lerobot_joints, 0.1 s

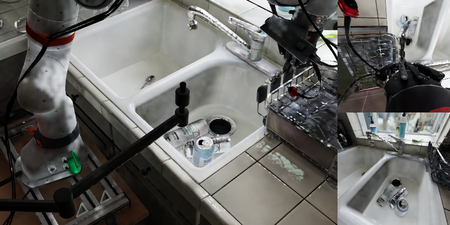R joints -32 17 -7 -85 15 100 -44, 543 -355 196, 9 17 -98, -3 99 17, 8. Camera -201 -838 832, 42 58 -70, 81 -58 0
{"j1.pos": -31.8, "j2.pos": 17.2, "j3.pos": -7.4, "j4.pos": -85.1, "j5.pos": 15.1, "j6.pos": 100.2, "j7.pos": -43.7, "grip.pos": 9}

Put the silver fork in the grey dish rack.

{"j1.pos": -35.3, "j2.pos": 32.5, "j3.pos": -6.2, "j4.pos": -69.8, "j5.pos": 19.4, "j6.pos": 97.8, "j7.pos": -48.4, "grip.pos": 0}
